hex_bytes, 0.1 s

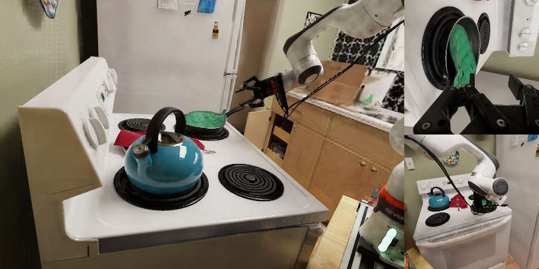R 184 193 997, -89 45 -3, -45 -89 -2, 55. Camera 395, 5 36 93, 99 -13 0

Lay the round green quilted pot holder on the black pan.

done
